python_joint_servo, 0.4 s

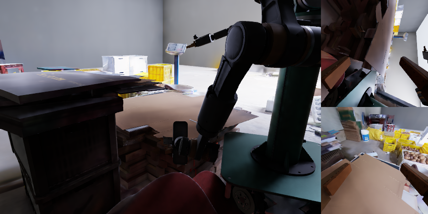R joints 110 -90 76 122 -30 -30 -156, 355 -441 734, 94 -3 -35, -1 -100 4, 72. L joints -127 -68 150 -51 17 -41 -101, 263 199 370, 27 -88 -39, 11 -37 92, 72. Camera 92 915 735, 31 -90 -29, -95 -33 0
right.servo_j([1.913, -1.567, 1.334, 2.137, -0.527, -0.523, -2.727])
right.gripper.move(0.072)
left.servo_j([-2.213, -1.193, 2.614, -0.887, 0.290, -0.716, -1.760])
left.gripper.move(0.072)

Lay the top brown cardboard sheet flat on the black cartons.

left.servo_j([-2.253, -1.320, 2.579, -0.667, 0.310, -0.841, -1.725])
